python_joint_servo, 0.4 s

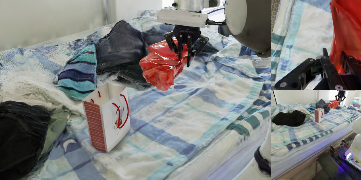R joints -24 -2 -3 -107 2 106 33, 505 -240 237, 0 1 -100, 87 49 1, 22. Camera -178 460 652, 71 -53 -47, -60 -80 0
arm.servo_j([-0.411, -0.032, -0.046, -1.860, 0.030, 1.851, 0.579])
arm.gripper.move(0.022)

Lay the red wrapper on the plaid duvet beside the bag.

arm.servo_j([-0.446, 0.022, -0.083, -1.918, 0.035, 1.959, 0.501])
arm.gripper.move(0.000)
